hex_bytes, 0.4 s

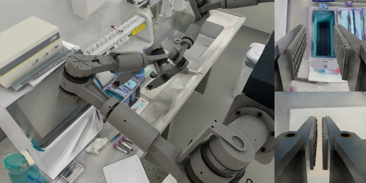R 58 928 892, -44 82 36, 64 1 77, 5. L -92 724 717, -46 82 33, 58 0 82, 28. Camera 961, 0 73 68, 100 0 0

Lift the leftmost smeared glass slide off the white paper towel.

7D280A834800800800FFF800800800800800800A69
